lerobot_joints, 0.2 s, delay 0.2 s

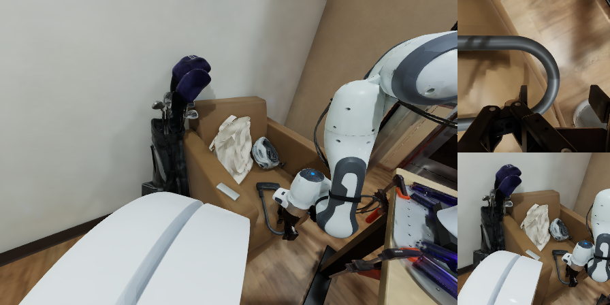R joints 18 77 0 -118 -6 195 -25, 362 134 -193, -2 2 -100, -75 66 3, 67. Camera 333 600 472, 53 -61 -59, -70 -71 10
{"j1.pos": 18.1, "j2.pos": 77.4, "j3.pos": -0.3, "j4.pos": -117.8, "j5.pos": -5.9, "j6.pos": 194.6, "j7.pos": -24.7, "grip.pos": 77}

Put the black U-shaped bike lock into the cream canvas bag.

{"j1.pos": 19.2, "j2.pos": 77.3, "j3.pos": -0.8, "j4.pos": -117.9, "j5.pos": -3.9, "j6.pos": 195.1, "j7.pos": -24.7, "grip.pos": 77}
